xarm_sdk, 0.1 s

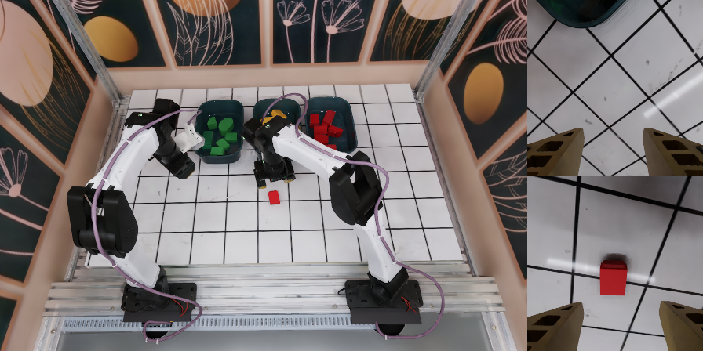R 314 -19 81, -1 -3 -100, 22 -97 3, 56. L 339 257 143, 16 -3 -99, -67 -73 -9, 43. Camera -162 -2 956, 50 2 -87, -1 -100 -2
right.set_servo_cartesian([314.0, -19.1, 81.0, 178.4, 1.0, 12.7])
right.set_gripper_position(512)
left.set_servo_cartesian([338.7, 256.6, 143.3, -174.7, -7.9, -43.4])
left.set_gripper_position(390)

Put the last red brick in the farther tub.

right.set_servo_cartesian([298.1, -18.5, 66.1, 178.7, 2.1, 10.1])
right.set_gripper_position(516)
left.set_servo_cartesian([338.7, 256.5, 143.3, -174.7, -7.8, -43.4])
left.set_gripper_position(392)
